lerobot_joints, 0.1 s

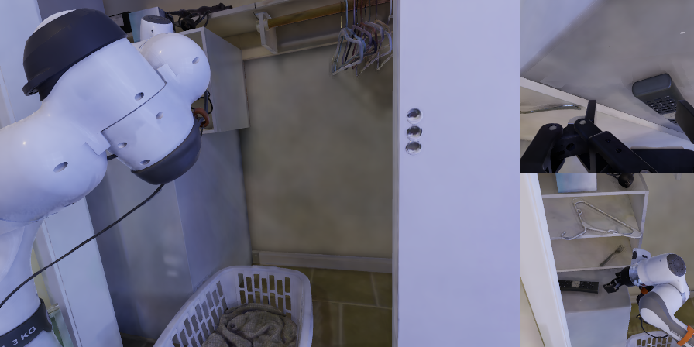R joints 115 -75 -61 -124 -57 120 -5, 487 300 868, 21 66 -72, -95 31 0, 76. Camera 63 -589 835, 69 69 -20, 69 -72 -10
{"j1.pos": 114.7, "j2.pos": -74.8, "j3.pos": -61.5, "j4.pos": -124.4, "j5.pos": -56.9, "j6.pos": 120.4, "j7.pos": -5.5, "grip.pos": 86}

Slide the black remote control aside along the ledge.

{"j1.pos": 115.6, "j2.pos": -75.1, "j3.pos": -63.9, "j4.pos": -125.9, "j5.pos": -59.5, "j6.pos": 123.1, "j7.pos": -4.2, "grip.pos": 39}
